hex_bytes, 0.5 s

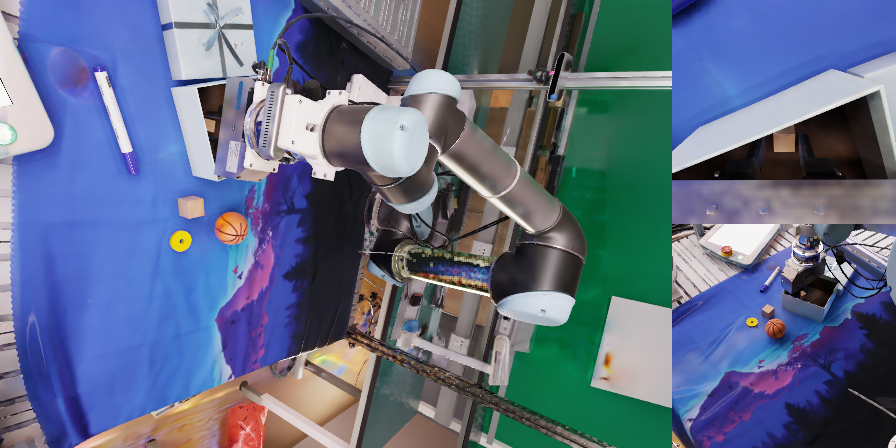R 374 556 -48, 0 100 0, 29 0 96, 32. Camera 579, 75 58 -33, 61 -79 0

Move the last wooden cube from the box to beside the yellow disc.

8008008008008077EEE7C
